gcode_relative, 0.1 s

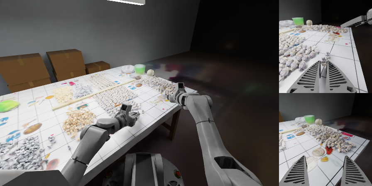R 506 -220 93, 88 2 -47, 1 -100 -2, 119. L 364 40 28, 79 -42 -45, -47 -88 0, 19. Base. Camera -240 25 558, 86 0 -51, 0 -100 0

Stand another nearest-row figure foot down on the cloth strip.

T2 G91 G1 X1.0 Y0.6 Z-2.6 A-0.1 B-0.1 C0.2 S15.0
